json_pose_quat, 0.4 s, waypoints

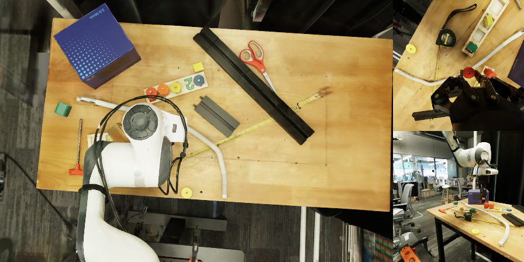R 601 70 109, 3 3 -100, 72 69 4, 35. Camera 547 -51 1023, 6 1 -100, 12 -99 0
{"arm": {"position": [0.601, 0.070, 0.109], "rotation": [0.008, 0.391, 0.920, 0.020], "gripper": 0.035}}

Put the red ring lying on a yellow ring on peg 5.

{"arm": {"position": [0.676, 0.100, 0.096], "rotation": [0.001, 0.498, 0.867, 0.001], "gripper": 0.000}}
